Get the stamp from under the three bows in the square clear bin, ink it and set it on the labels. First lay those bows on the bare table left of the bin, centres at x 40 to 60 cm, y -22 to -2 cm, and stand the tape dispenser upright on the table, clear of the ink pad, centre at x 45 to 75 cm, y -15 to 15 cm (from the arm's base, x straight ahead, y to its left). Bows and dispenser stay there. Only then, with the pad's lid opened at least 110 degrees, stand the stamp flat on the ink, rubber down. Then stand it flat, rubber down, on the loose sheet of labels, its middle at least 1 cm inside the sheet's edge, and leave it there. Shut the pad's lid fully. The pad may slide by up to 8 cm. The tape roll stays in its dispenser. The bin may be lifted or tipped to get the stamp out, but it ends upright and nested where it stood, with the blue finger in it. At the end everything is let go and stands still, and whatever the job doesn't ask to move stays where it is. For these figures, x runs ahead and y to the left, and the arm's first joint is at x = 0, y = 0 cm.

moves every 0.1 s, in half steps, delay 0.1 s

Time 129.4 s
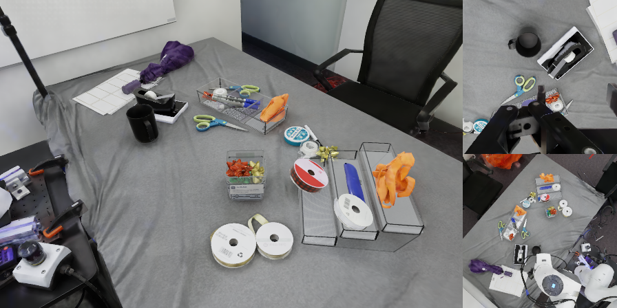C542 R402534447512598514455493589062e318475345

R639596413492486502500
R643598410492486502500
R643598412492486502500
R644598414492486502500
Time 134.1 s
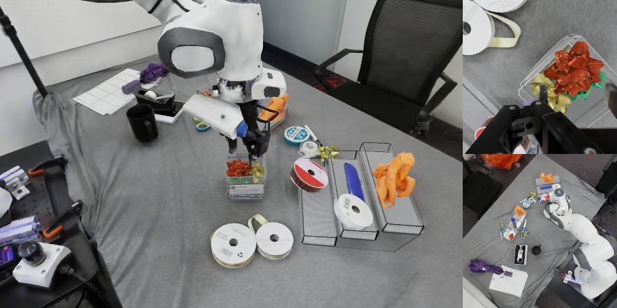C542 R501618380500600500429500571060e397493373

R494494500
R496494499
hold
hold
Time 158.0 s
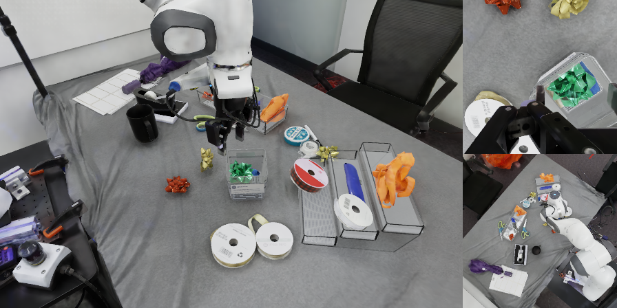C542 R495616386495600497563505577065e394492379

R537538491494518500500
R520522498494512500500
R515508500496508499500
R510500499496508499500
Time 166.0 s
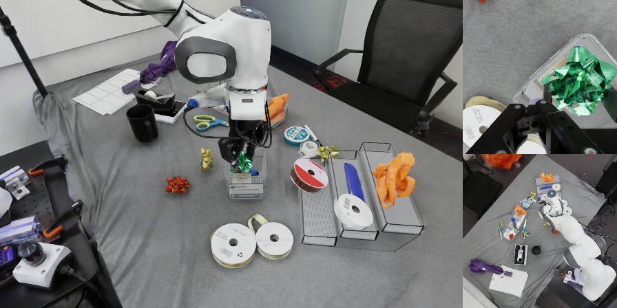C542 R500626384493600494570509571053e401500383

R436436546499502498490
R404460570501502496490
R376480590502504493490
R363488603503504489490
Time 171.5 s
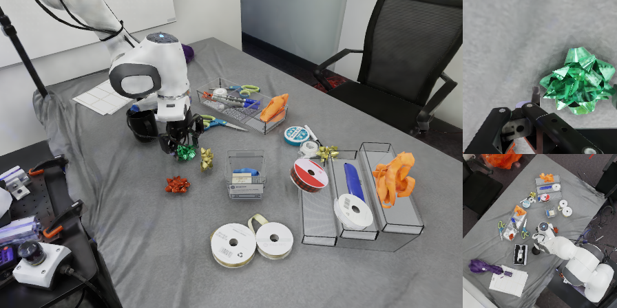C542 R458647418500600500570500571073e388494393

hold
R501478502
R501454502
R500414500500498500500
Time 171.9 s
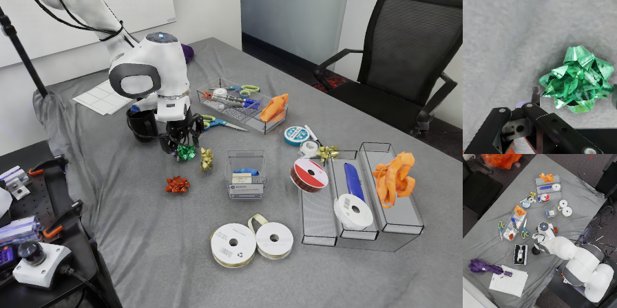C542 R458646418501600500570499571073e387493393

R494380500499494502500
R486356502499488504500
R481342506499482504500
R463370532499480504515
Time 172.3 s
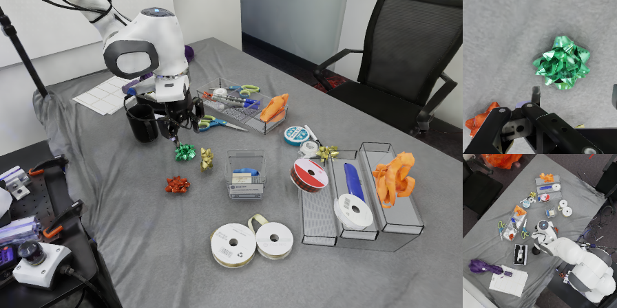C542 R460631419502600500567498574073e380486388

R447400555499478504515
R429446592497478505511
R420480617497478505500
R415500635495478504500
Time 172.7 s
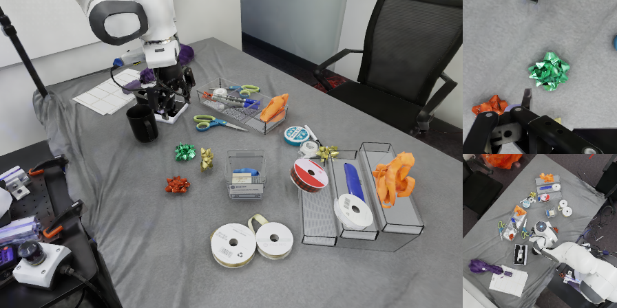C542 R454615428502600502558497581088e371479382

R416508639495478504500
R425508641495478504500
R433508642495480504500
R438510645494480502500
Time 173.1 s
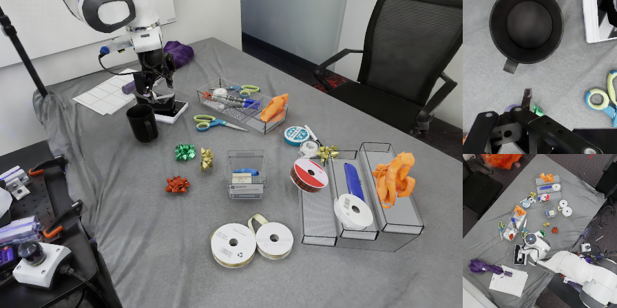C542 R439615450501600502548497588088e367479387

R441514647494480502500
R447516639492482502500
R452518629492482502500
R470522598492488502500
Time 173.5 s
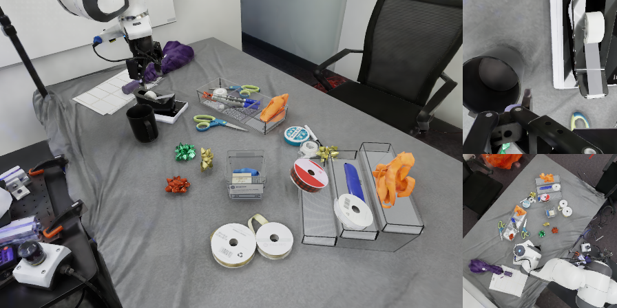C542 R427614471501600503537497593088e366481394

R484524573494492502500
R498522542494498502500
R507518523494500502500
R510512514494500502500
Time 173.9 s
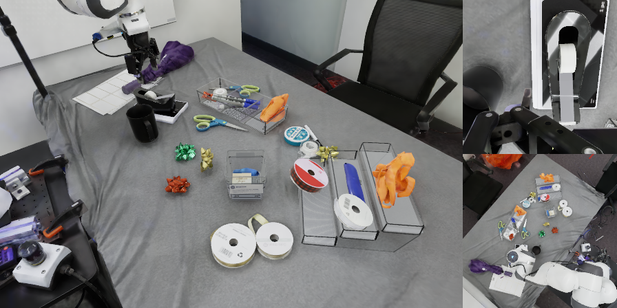C542 R423616481501600502533497594088e366484399

R509510510494500502500
R507508508495500504500
R506510507495500504500
R507510508
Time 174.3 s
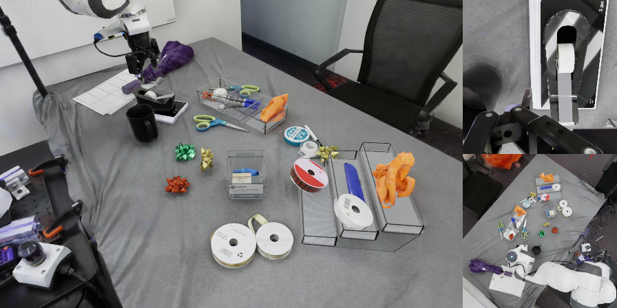C542 R423617482501600502533498594088e366485400

R506508507
R505506503
hold
hold
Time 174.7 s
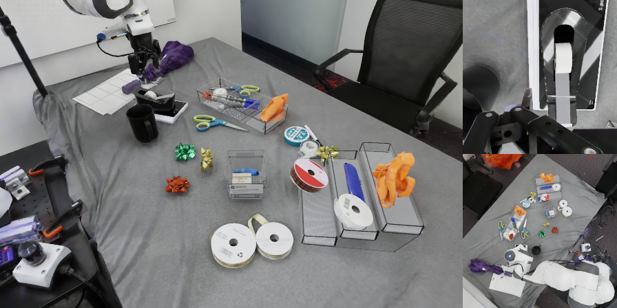C542 R424618483500600500533500594088e368487402

R498496499
R498496499
R498496499
R497496497
R497496497
R497496497
R497496497
R497496497
R497496497
R497496497
R497498497
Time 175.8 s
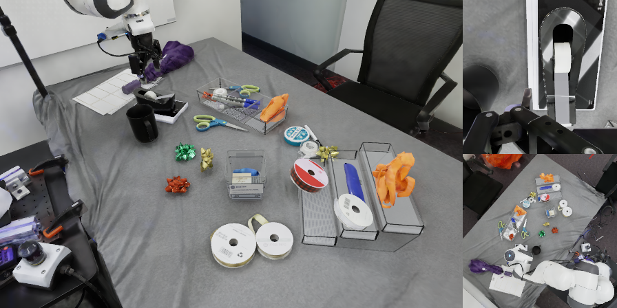C542 R424618483500600500533500594088e368487402

R497500497
R497500497
hold
hold
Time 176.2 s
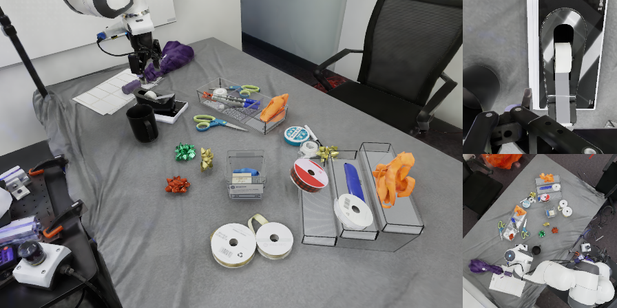C542 R424618483500600500533500594088e368487401

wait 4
R500520500
R499538496
R499558498
R503576503
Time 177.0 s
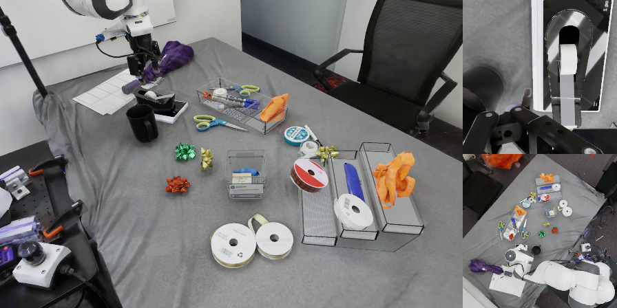C542 R423619481499600499533501594088e368487402

R507586508
R510592512
R510586512
R510580512
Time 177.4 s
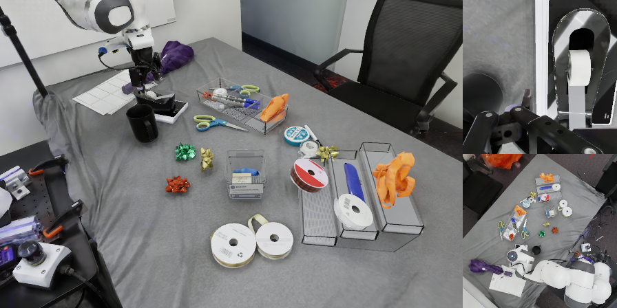C542 R422629480499600498533502594088e370490405

R510568512
R510558512
R510542514
R510528514
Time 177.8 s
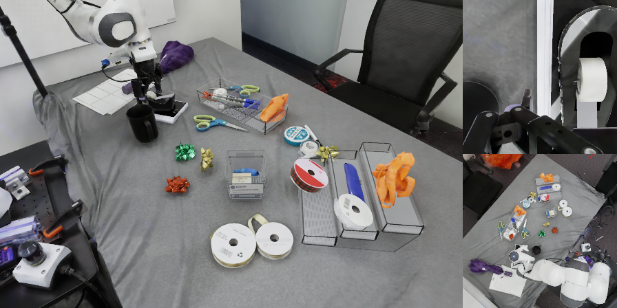C542 R422637479500600498532502595088e372494409

R511518516504502499460
R513514515504502499460
R513514515504502499460
R513514515504502499460
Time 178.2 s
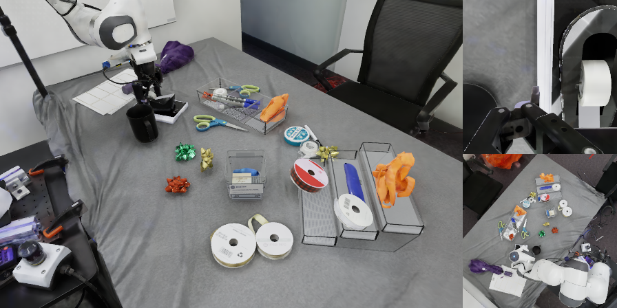C542 R422638479500600499532501595069e372495409

R509516508502504501460
R504518501501504502460
R504518501501502502460
R504518501501502502460
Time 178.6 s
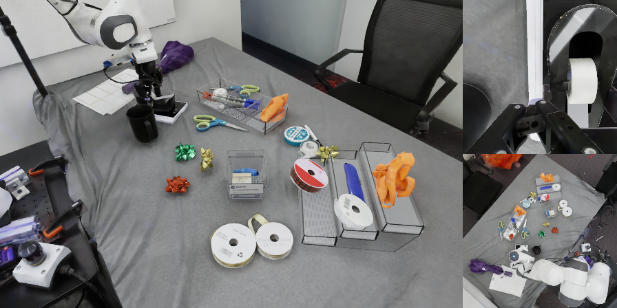C542 R423638481501600500533500594053e372495409

R504518501
R504518501
R504518501
R504518501
R504518501
R502518501
R504518501
R504518501
R504518501
R502518501
R504518501
R504518501
R502498501
R504480501
R502442501
R502406501
R511374495
R519350486
R545366462
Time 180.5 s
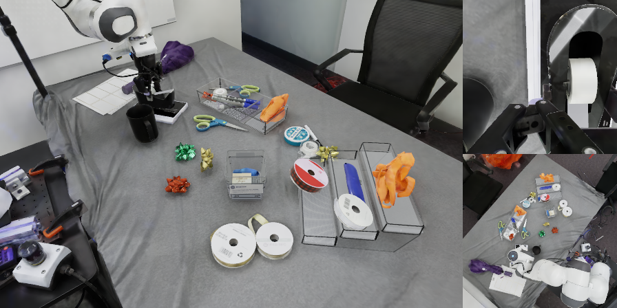C542 R424631481500600500534500594053e371492406

R569392438
R594430414
R606460400
R611476396
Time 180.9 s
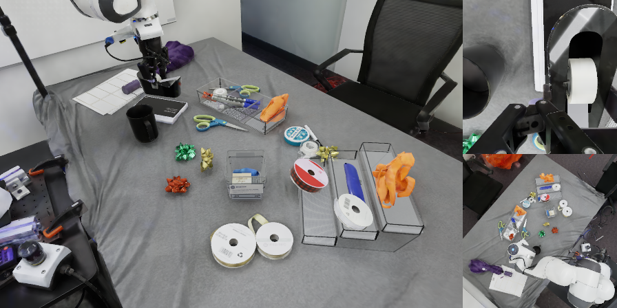C542 R435619474500600501536499593053e371487399

R608480400498496501490
R608482408
R608482414
R612484419
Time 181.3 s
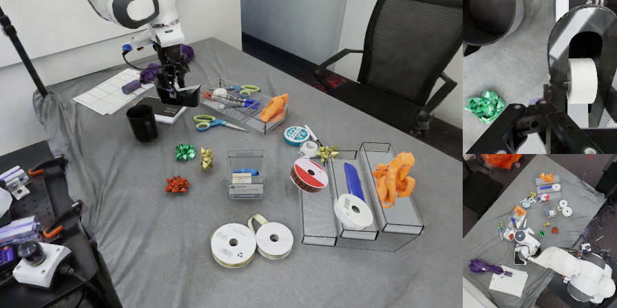C542 R452619458501600499537500593053e377487395

R617484422
R619486423501496502490
R622486425
R619496430
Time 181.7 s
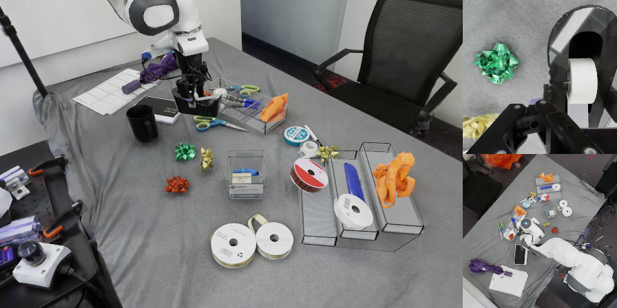C542 R469619443501600499537500593053e383489392

R614508435
R591534455
R571556471
R546574493
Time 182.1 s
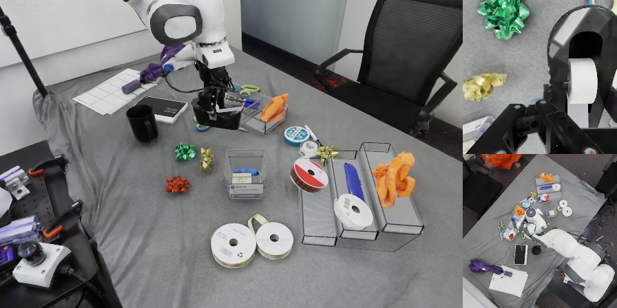C542 R484623431501600499538501593053e391495391

R534584509
R528572517504494499490
R526558517506496498490
R525532515505496496490
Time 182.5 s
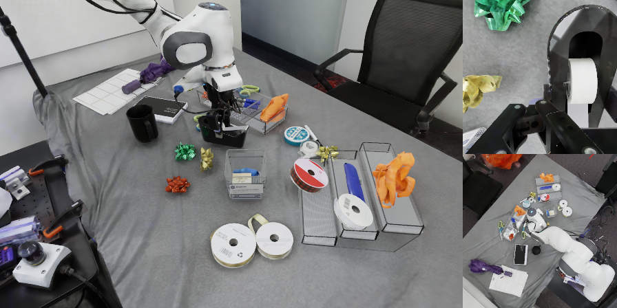C542 R486638429499600498538503593053e398503394

R525514514505494496490
R522500512505494496490
R520504513505494496490
R520504513505494496490
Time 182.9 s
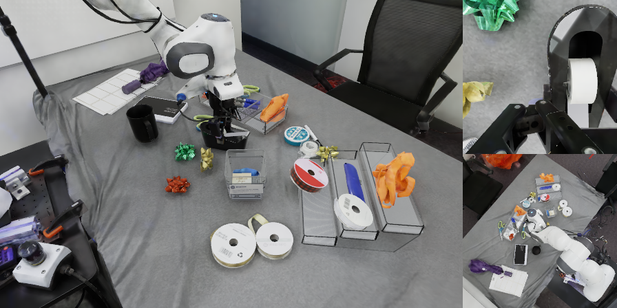C542 R486642430499600498538502593053e400506395

R520502513505494496490
R520502513505494496490
R520502513505494496490
R520502513505494496490
R520502513503494497490
R520502513503494497490
R520502513503494497490
R520502513503494497520
R520502513503494497520
R520502513503494497520
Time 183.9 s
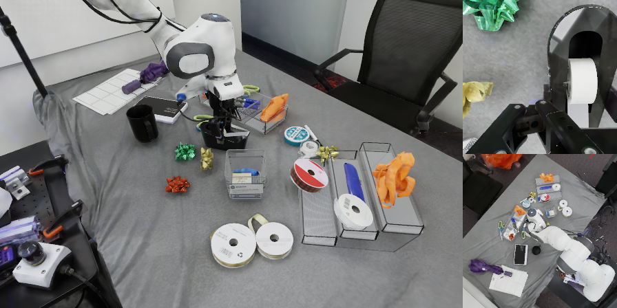C542 R487642430499600498538502593057e400506395

R518502511503494497513
R512502507
R505500503
hold
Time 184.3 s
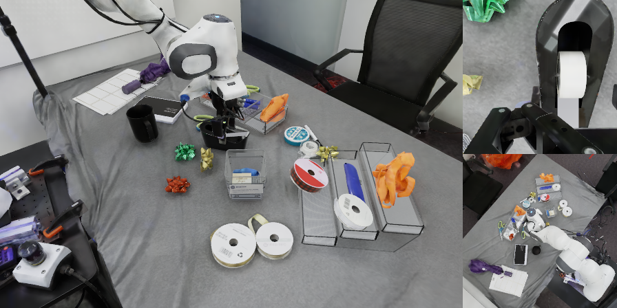C542 R489643431500600499536501593073e401508395

hold
R498496501
R498496501
R496496501
R496498501
R498474501
R498452501
R496412501500502500510
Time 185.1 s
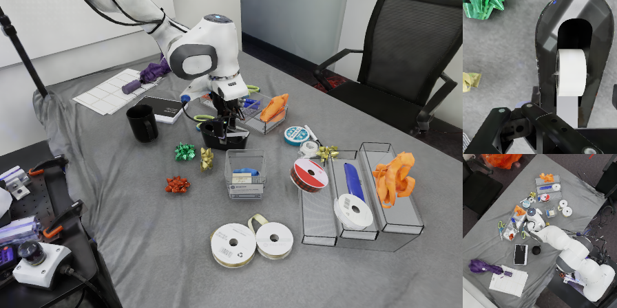C542 R490643431500600500535500594073e400507395

R493380498500502500510
R478370502497502505507
R460374507495502510500
R425412530489504520500
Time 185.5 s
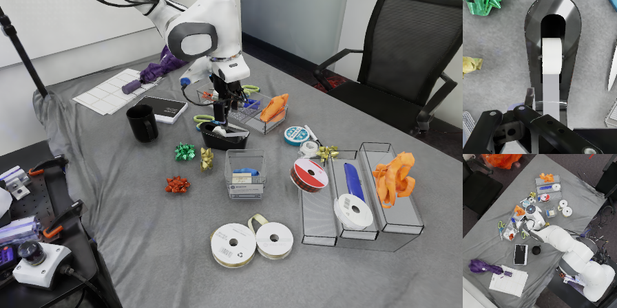C542 R491628434501600502535498594083e397502393

R399450555485506525500
R378484582480508533500
R369502599477508536500
R368510605475510536500
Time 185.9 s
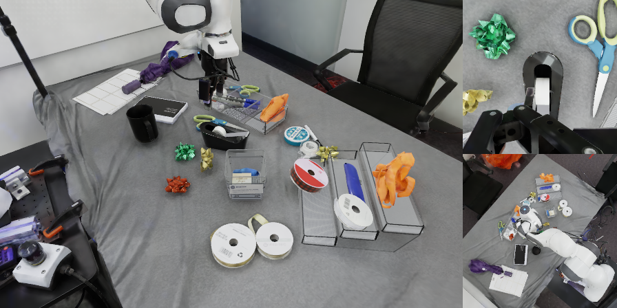C542 R477619444487599499535505594083e392498394

R375514607475510536500
R380516608475512536500
R382518610476512538500
R385518611474512539500
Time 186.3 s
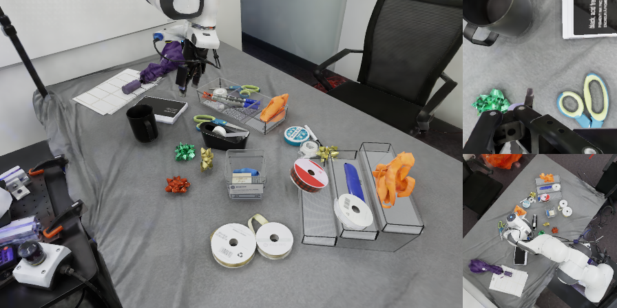C542 R455620462468594491534520592083e392503402

R385518613474512539500
R391522613475510536500
R395526612474510533500
R414542596478508525500
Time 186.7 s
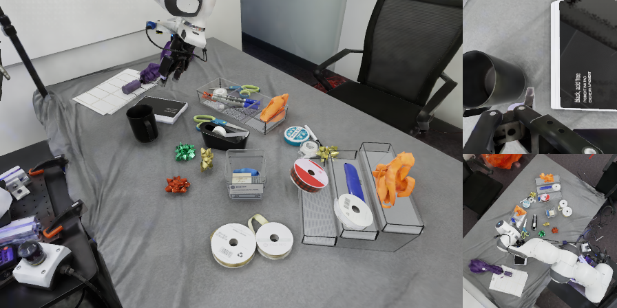C542 R436621479449585485531534589083e393516411

R431558583480508518500
R455572559484506509500
R470580540487506504500
R485574521487506500500
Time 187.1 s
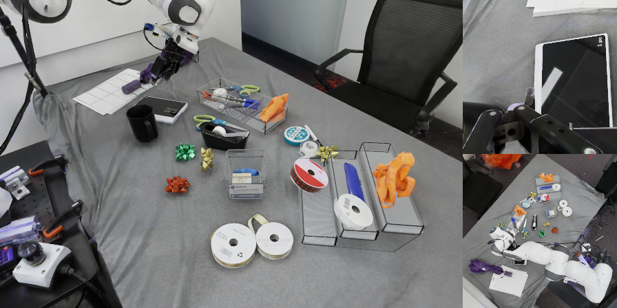C542 R424629492440578482528541587083e395531418

R492564509487504500500
R497552503489504497500
R496544499489504497500
R496530499489504497500
